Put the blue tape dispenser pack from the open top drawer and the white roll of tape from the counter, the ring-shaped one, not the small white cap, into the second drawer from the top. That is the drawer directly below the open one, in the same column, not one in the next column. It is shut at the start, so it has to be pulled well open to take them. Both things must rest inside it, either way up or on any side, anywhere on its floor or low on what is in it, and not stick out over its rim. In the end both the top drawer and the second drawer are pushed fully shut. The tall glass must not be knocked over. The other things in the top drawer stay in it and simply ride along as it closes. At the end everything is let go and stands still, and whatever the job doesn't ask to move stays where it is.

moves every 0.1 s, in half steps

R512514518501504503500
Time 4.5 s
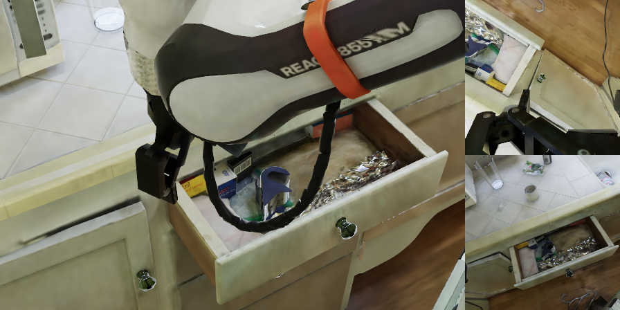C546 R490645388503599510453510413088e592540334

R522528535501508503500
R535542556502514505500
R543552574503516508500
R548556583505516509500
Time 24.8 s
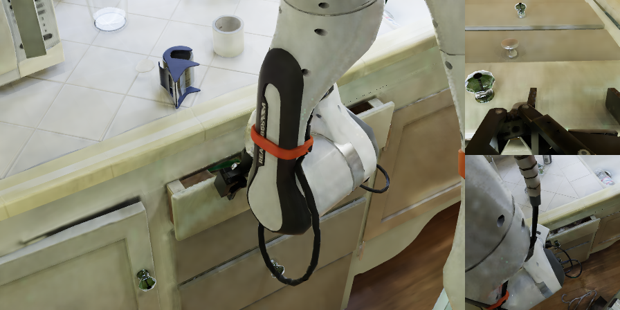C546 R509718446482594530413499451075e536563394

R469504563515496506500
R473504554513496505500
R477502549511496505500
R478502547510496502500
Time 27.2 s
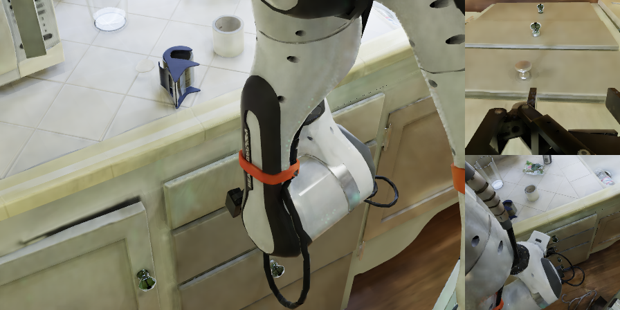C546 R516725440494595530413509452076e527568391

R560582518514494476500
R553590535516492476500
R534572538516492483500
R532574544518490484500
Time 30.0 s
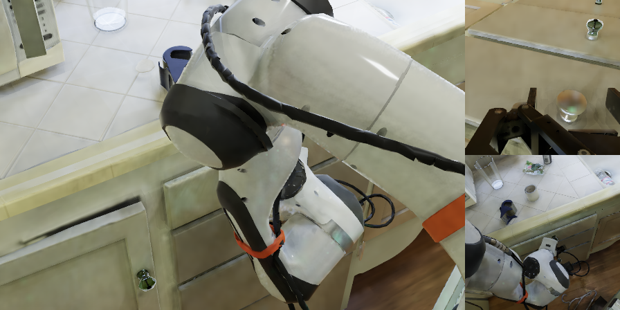C546 R526754459508587548420535452076e506609392

R499498502
R501494503
R501494503
R502496501
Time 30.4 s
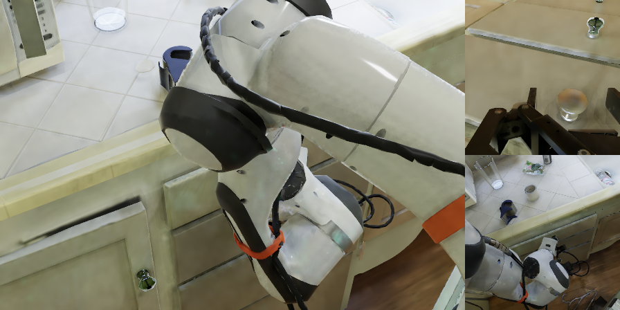C546 R526754460508587549419535452076e506609391

hold
hold
hold
hold
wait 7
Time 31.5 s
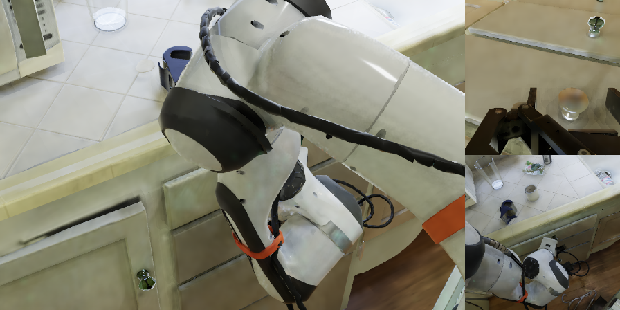C546 R526754460509587549419535453076e506609391

hold
R502498496498500499460
R502498496497500501460
R502498496497502501460
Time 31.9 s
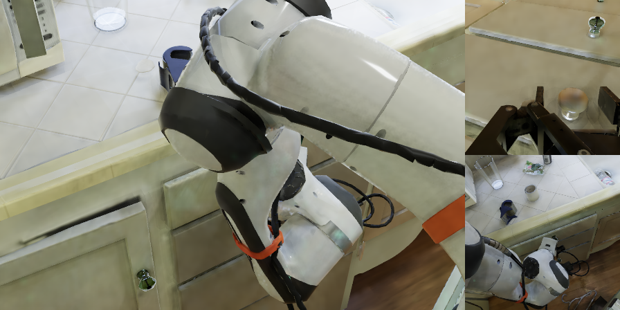C546 R526754460509587549419535452057e506609391

R501498498497502501460
R501500498497502501460
R503500499498502499460
R503502499498500499469
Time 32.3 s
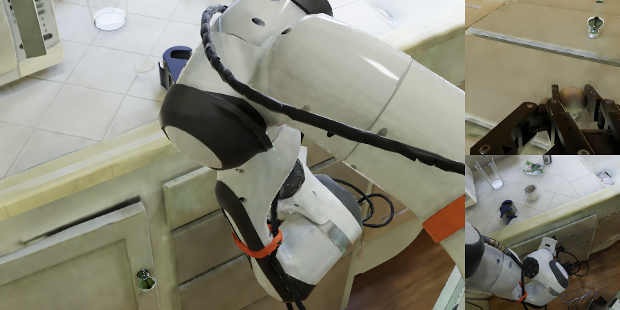C546 R526754460509587549419535452032e506608391

R503502499498500499469
R503502499500500500469
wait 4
R514502478496502498490
R527502455491504496490
R542502431488506493490
R556502408484506491490
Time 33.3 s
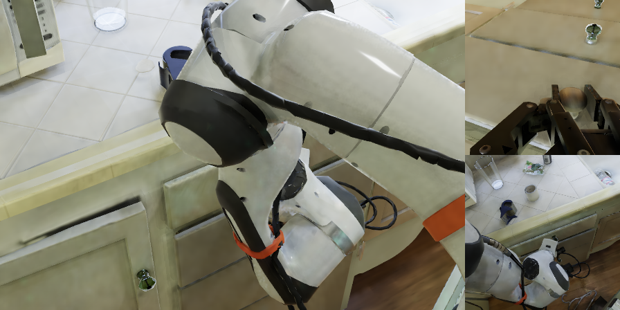C546 R528754456510588547419534452032e506607391

R556502406484506491490
R559502399483508489490
R562502398483508489490
R556502406483508489490
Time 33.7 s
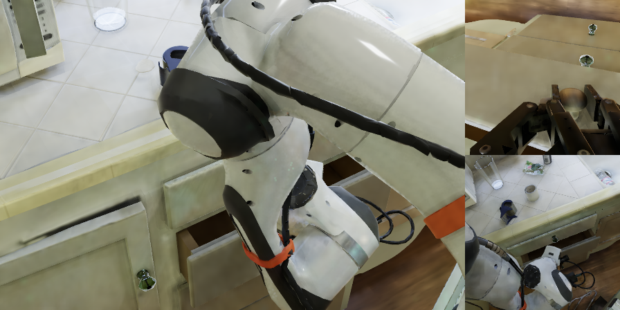C546 R535754445514590540419534452032e506604391

R558502403483508489490
R559502401483508489490
R556502408485508489490
R555502410485510489490
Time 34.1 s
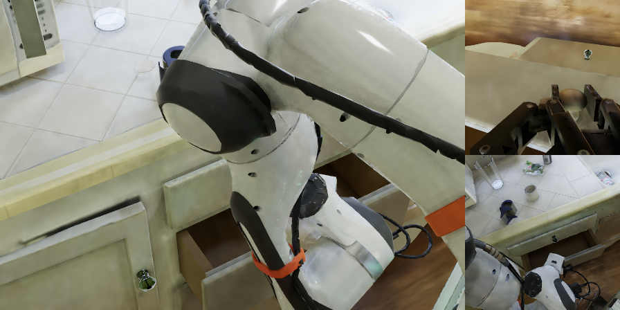C546 R541754433518592533420534451032e506601390

R550502417487510490490e487492475
R544502425487510490490e487494475
R540502436490510492490
R532502448492508492490
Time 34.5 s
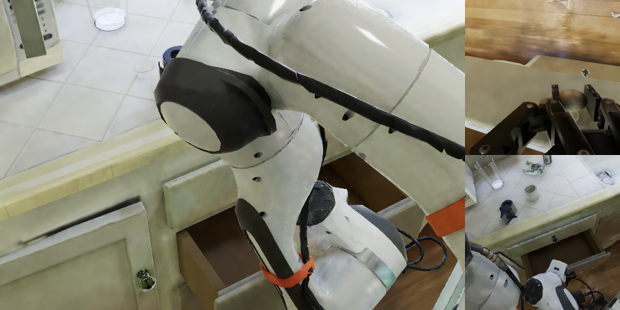C546 R547754424522593528420534451032e506600389

R527502457493508495490
R524502462493508495490
R521502465495508496490
R520502467495508496490
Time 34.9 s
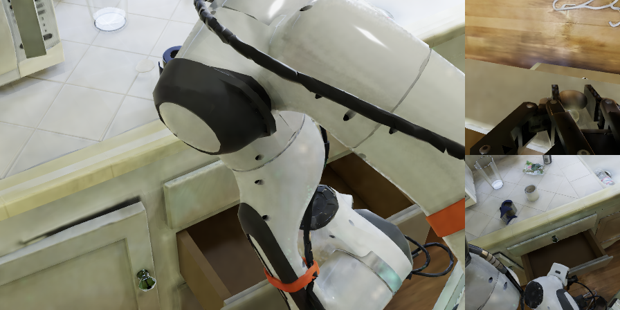C546 R549754420524594525420534451032e506600388

R519502469495506496490
R519502469495506496490
R518502473497506497490
R516502478497506497490
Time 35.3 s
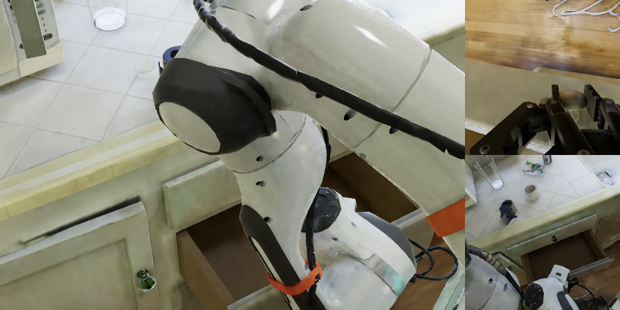C546 R550754418525594524420534450032e506600388

R512502481497506497490
R510502487499506497490
R509502489499506497490
R509502489499506497490
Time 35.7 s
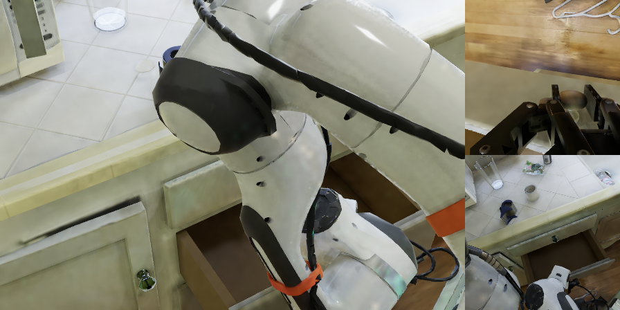C546 R551754417525594523420534450032e506600388

R508502490499506497490
R508502492
R503502497
hold
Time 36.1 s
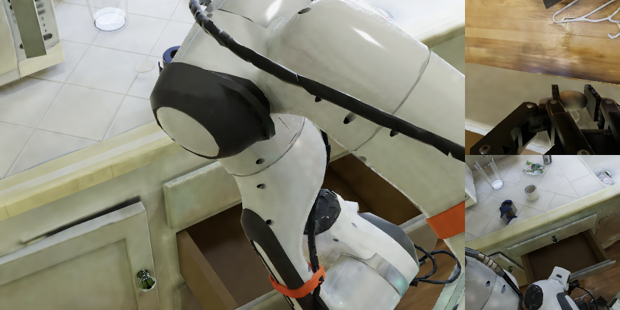C546 R552754415527594522420534451032e505600387

hold
R500502504
R500502506
R500502506
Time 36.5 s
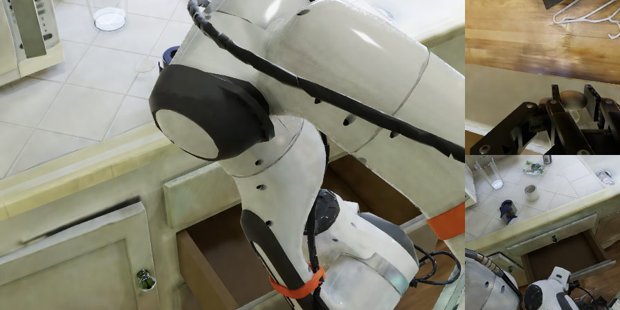C546 R552754415527594522419535452032e505600386

R500502506
R500502506502500501540
R500502506502500501540
R500502506502500501540
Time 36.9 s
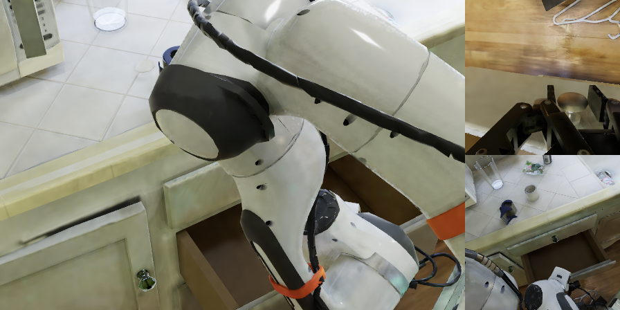C546 R552754415528594521419535453046e505600386

R497500507502496501534
R496500509502496501524
R496500509502496501515
R496500509502496501506
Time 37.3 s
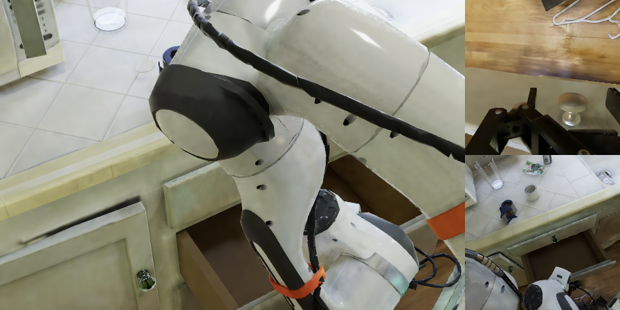C546 R552754415528594521418535454075e505600386

R496500509
R496500509
R497500507
R498500506
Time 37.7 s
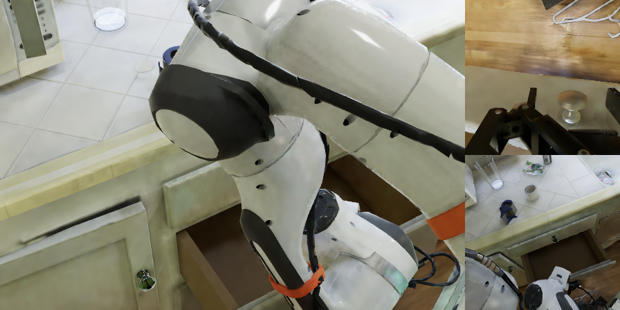C546 R552754416527594522419535453075e505600386

R498500504
hold
hold
R494478493496500505500
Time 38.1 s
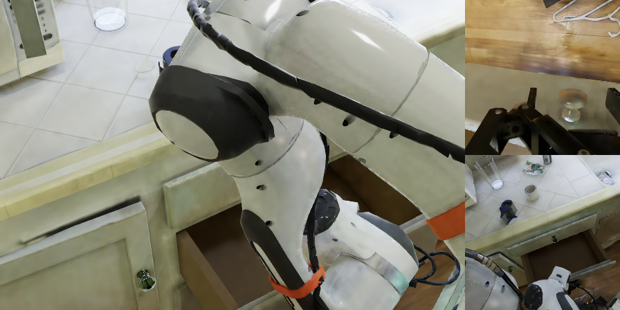C546 R552754416527594522419534452075e505599386

R489454485492500510500
R478410474485502515500
R470370464478504521500
R455338477476506527500
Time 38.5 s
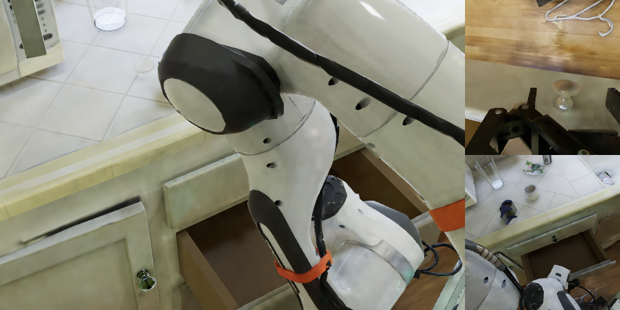C546 R548747415521596519418528450075e510590388

R465362481478506521500
R461354495478506521500
R454358518481504520508
R443354539482504523508
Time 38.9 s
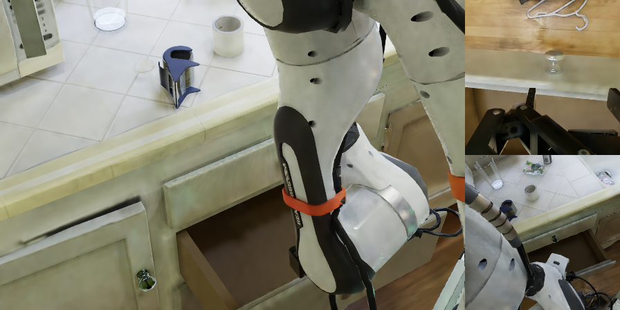C546 R542730417511599512415516449081e528566389

R435348553484504524509
R432344558488502523500
R428342559492502518500
R427342556496502514500
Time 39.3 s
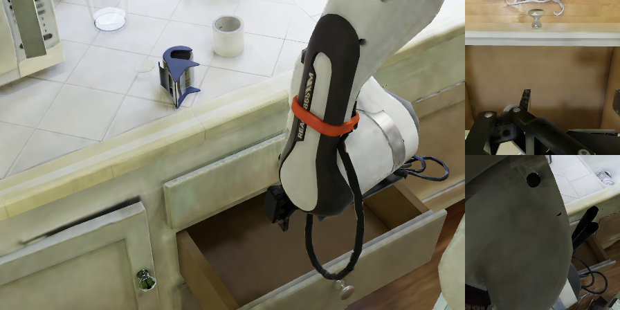C546 R530712428500600507413503450087e551549382

R424346546499502508500
R420350536500504506500
R417354528
R416356524499504502500
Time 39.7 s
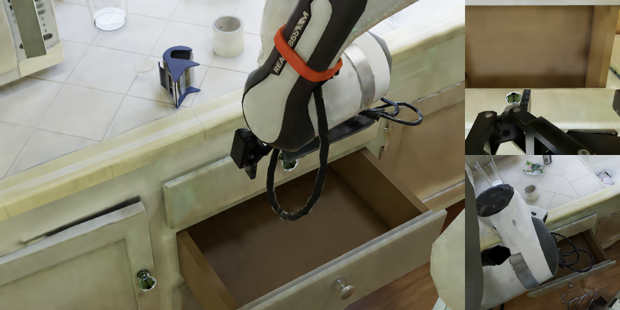C546 R517692436496600509413501450087e561541369

R415358527499506502500
R412362528501508503500
R408374539499510502500
R403386551498512504500
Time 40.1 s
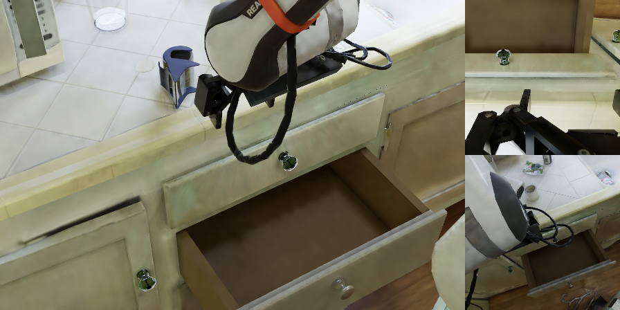C546 R504673444494599512413501450087e564538361

R413412557497512503500
R423436559496512505500
R430458559494510504500
R446480542492510503500
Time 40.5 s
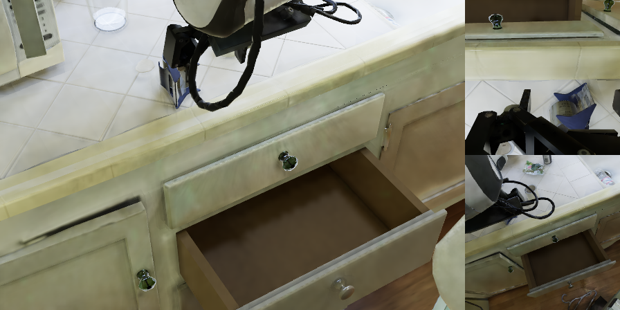C546 R494661454491598515412499452087e562539363

R447490543491510501500
R452496543491510501500
R454494544493510501500
R459494541493508501500
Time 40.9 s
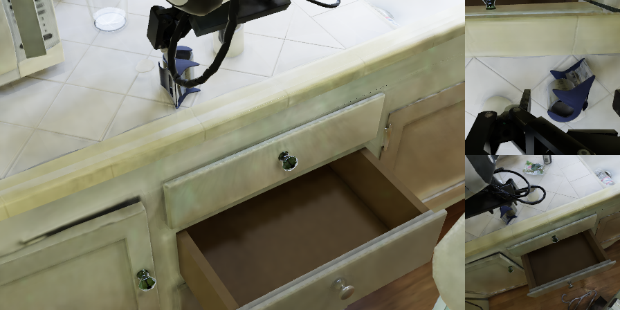C546 R489660461490598515412498453087e559541368

R465496533493508501500
R475496518491508501500
R478498510492508499500
R480496507492508499500
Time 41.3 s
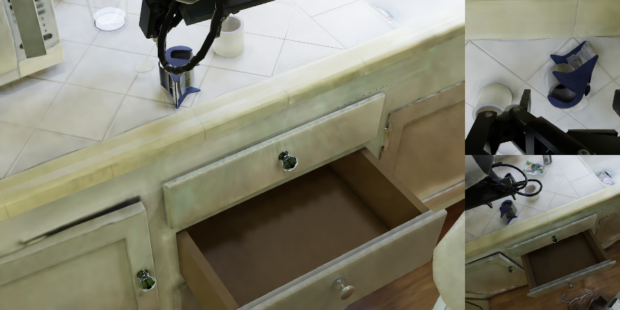C546 R485660467489598516411498454087e556543373

R481496505492506499500
R481496505494506500500
R482496506494506500500
R482496506494506500500
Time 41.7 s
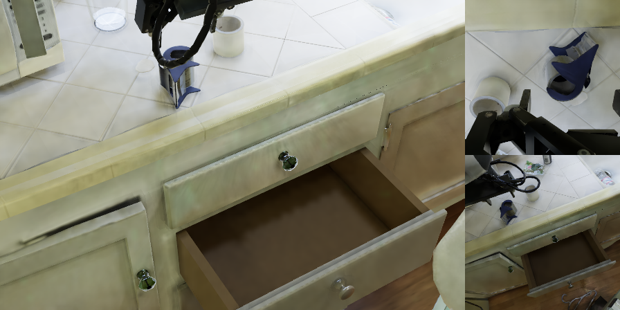C546 R483660470489598516411498454087e555544375

R484496502492506499500
R486496496492506499500
R490498492492506499500
R492498488492506499500
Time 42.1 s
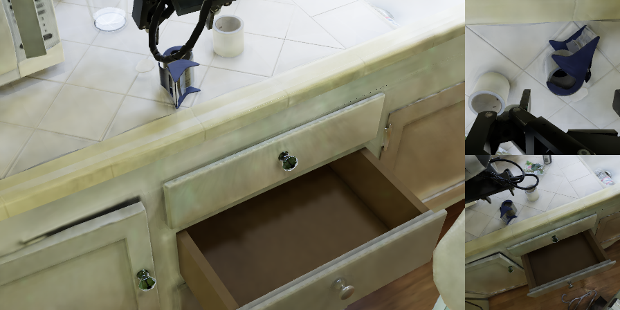C546 R482660472489598516411498454087e554544376

R493498486492506499500
R493496486492506499500
R492496488494506500500
R493498491496504500500
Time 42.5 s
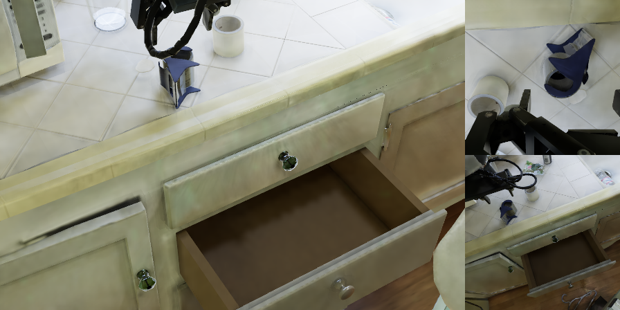C546 R482659471490599513410497456087e554544376

R496500494
hold
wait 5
R498518504
R498538506
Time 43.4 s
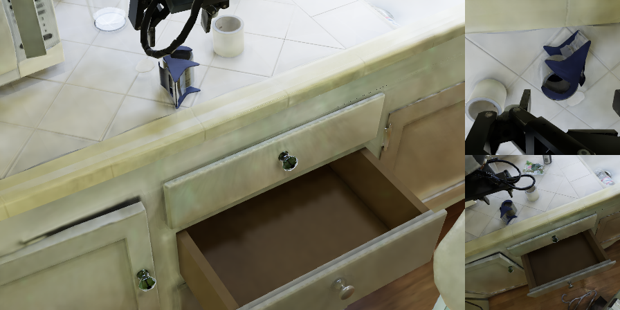C546 R482660470490599512410497456087e553545377

R497556507
R495562511
R492560514
R492550514506500502500
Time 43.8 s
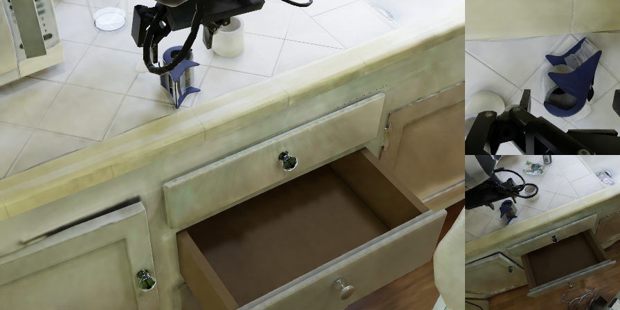C546 R482669470491599510410497457087e551547380

R491538511506500502500
R491528511507500503500
R491522511507500503500
R494520510507500503500
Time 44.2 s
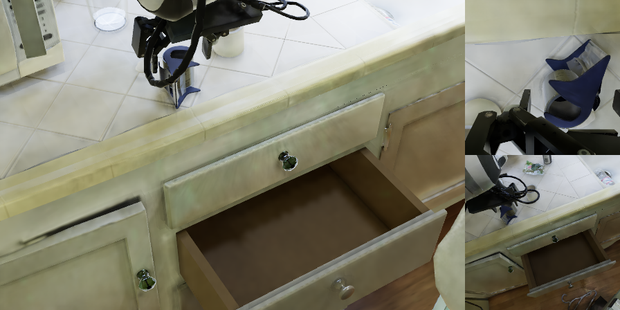C546 R481673470491599510410496457087e549549382

R494520510506498502500
R496520509506498502500
R494516508506498502500
R494512510506498502500
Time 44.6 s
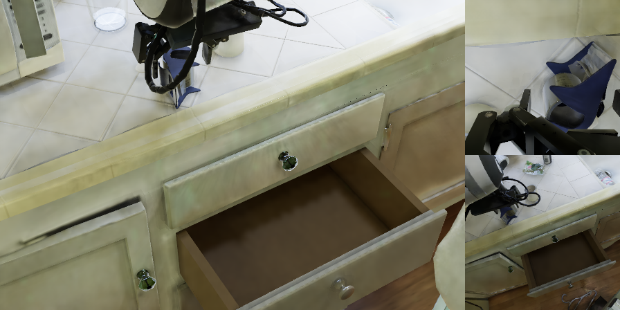C546 R481676470491599510410496457087e549550384

R494506510507498503500
R494502510507498503500
R496500509507498503500
R497500507506498502500
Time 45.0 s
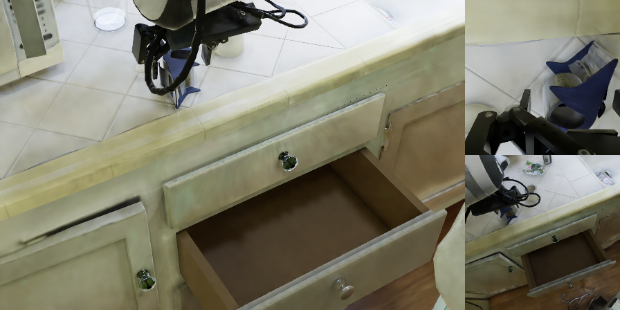C546 R481676471491599511410496457087e548550384

R497500507506498502500
R498502506
hold
hold
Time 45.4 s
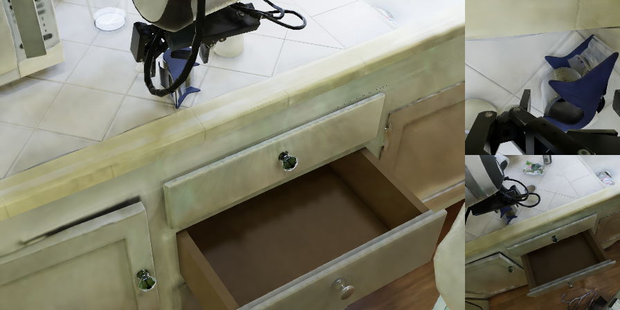C546 R480676472489599512410496457087e548550384

R503502497
R505500498
R505498498
R505498498
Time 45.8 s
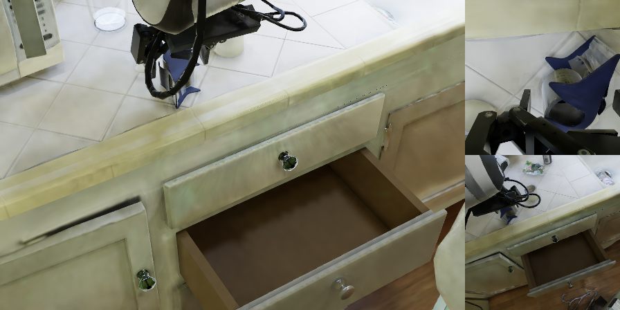C546 R480677472490599513410496457087e548550384

R503498497
R503496497
R501496498
R501496498
R501496498
R501496498
R501496498
R501496498
hold
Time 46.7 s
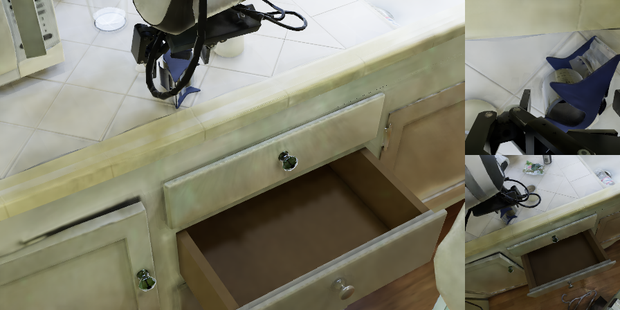C546 R481676472490599513410496456087e548550384

hold
hold
hold
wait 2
R500500500500500500460
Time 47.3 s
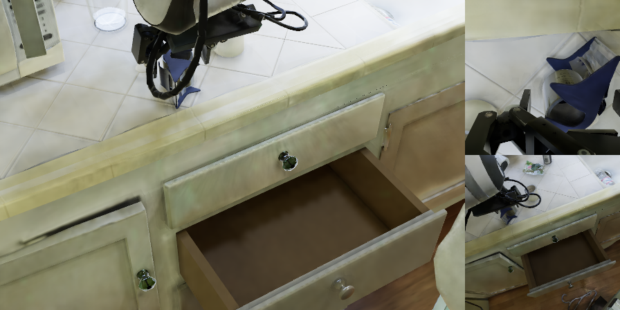C546 R481676472490599513410496456087e548550384

R500500500500500500460
R500500500500500500460
R500500500500500500460
R500500500500500500460
